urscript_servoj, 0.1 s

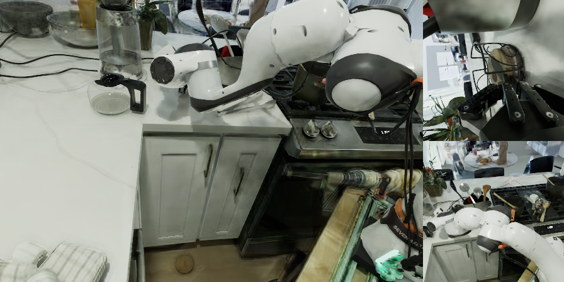R joints 32 51 -29 -77 -57 129 23, 819 -13 38, 45 -79 -42, -21 36 -91, 12. Camera 215 635 445, 44 -64 -63, -74 -66 15
servoj([0.5605, 0.8896, -0.5099, -1.3518, -0.9891, 2.2581, 0.4022])
rq_move(220)

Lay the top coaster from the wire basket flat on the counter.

servoj([0.5690, 0.8394, -0.5146, -1.3736, -0.9891, 2.2461, 0.3726])
rq_move(255)
